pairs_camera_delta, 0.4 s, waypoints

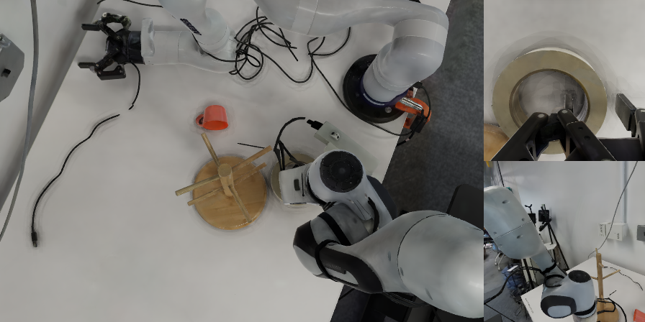R 159 69 1238, 0 16 99, 78 61 -10, 50. Camera 1252, 0 -16 -99

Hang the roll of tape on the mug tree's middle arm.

position x=+1 y=+0 z=+0 rotation rx=-0.2 ry=+0.0 rz=+0.4 grip=-50
